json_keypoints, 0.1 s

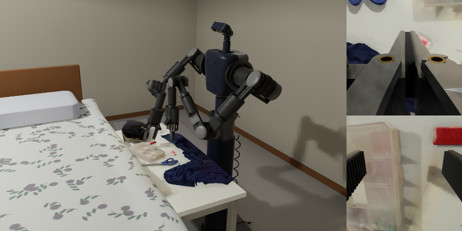R 461 -90 59, 30 0 -95, -88 -37 -28, 67. L 370 81 120, 0 0 -100, 39 -92 0, 0. Camera 948 1676 879, -32 -88 -34, -94 34 0
{"right": {"points": [424.8, -90.5, 173.2, 499.3, -73.8, 71.0, 422.4, -106.3, 46.6]}, "left": {"points": [370.0, 81.3, 240.0, 373.4, 72.2, 120.0, 365.7, 90.6, 120.1]}}

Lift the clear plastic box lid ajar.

{"right": {"points": [404.6, -74.5, 156.2, 500.2, -53.4, 73.7, 429.7, -87.8, 31.4]}, "left": {"points": [371.7, 81.8, 241.4, 375.6, 72.7, 121.4, 367.8, 91.2, 121.4]}}
